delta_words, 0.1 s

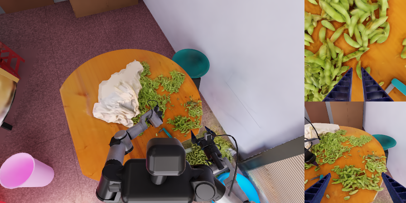R 350 1184 432, -28 25 93, 96 -1 29, 103. L 50 1385 566, 7 94 33, 98 0 -21, 20. Camera 1408, 2 88 48, 100 -2 0

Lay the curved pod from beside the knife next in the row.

L down 10 near 1 tipaway 0 open 1
